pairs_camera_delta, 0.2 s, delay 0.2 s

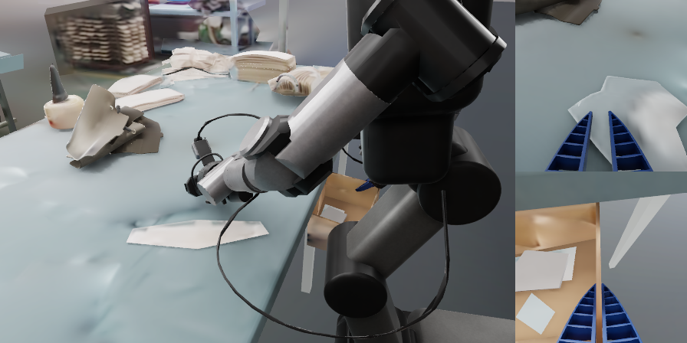R 340 57 1309, -54 49 69, 51 -46 73, 5. L -160 33 1145, -33 7 94, 89 -32 33, 22. Camera 603, 0 -87 -49

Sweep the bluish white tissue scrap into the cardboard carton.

R: position x=+0 y=+0 z=+0 rotation rx=+0.0 ry=+0.0 rz=+0.1 grip=-5 | L: position x=+2 y=+6 z=-1 rotation rx=-0.8 ry=+0.4 rz=+0.1 grip=-1
